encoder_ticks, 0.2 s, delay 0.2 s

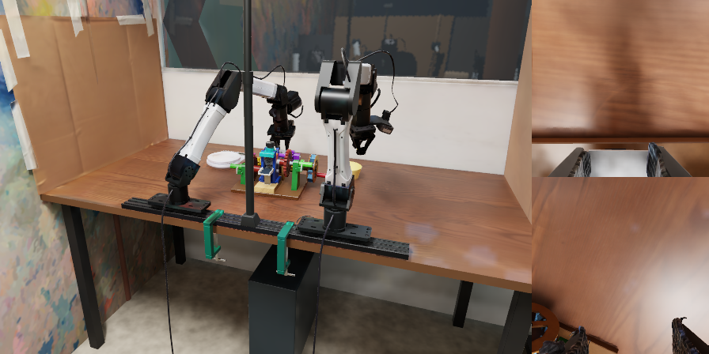R joints -5 74 69 -70 -1 59, 259 -271 206, 24 -1 -97, -88 -43 -21, 39. L joints -25 129 113 -56 -8 -27, 476 54 109, 33 1 -94, 5 -100 1, 33. Camera -982 -405 575, 88 32 -36, 34 -94 0
1986,2894,2833,1250,2036,2719,39,1759,3521,3337,1405,1958,1743,33

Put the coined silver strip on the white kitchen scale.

1986,2894,2833,1250,2036,2719,40,1767,3495,3378,1441,1904,1765,0
